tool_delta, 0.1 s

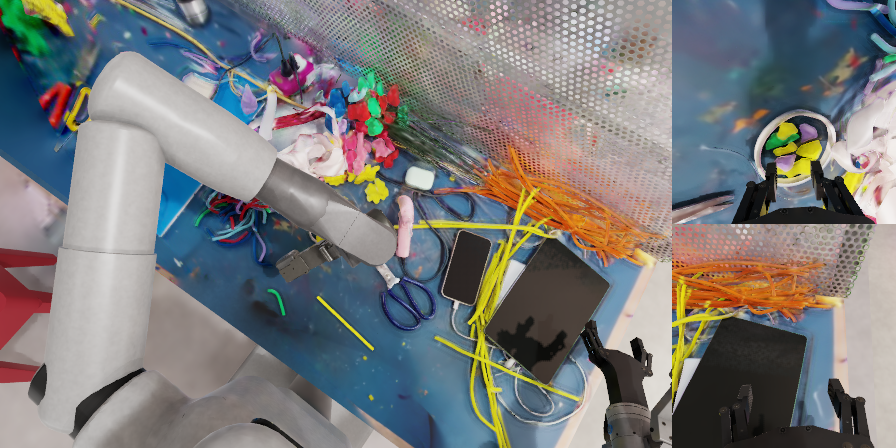R 478 728 -20, 31 55 77, 93 1 -38, 72. L -7 813 190, -19 94 27, -54 -33 77, 32. Camera 846, 0 97 24, 100 0 0

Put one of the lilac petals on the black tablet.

L499498506500500499499
